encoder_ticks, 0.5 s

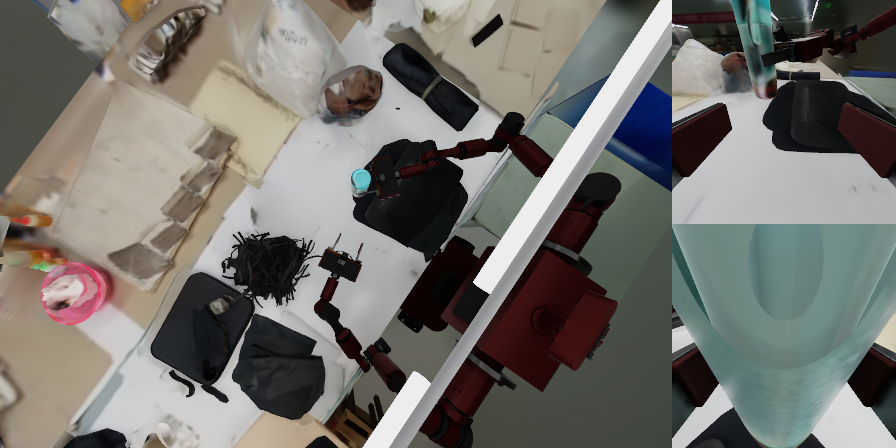R joints 146 -60 -149 -87 63 20 -3, 589 -98 209, 65 73 -18, 75 -67 -1, 70. L joints -100 -83 111 -104 -77 63 60, 487 109 185, 18 -97 -17, -98 -18 1, 91. Camera 551 125 1290, 2 -4 -100, -82 -57 0
3704,1362,350,1055,2767,2271,2012,70,906,1100,3314,862,1178,2764,2725,91

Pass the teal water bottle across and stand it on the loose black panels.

3764,1324,228,1096,3413,2305,1395,30,884,1039,3363,906,1237,2734,2717,92
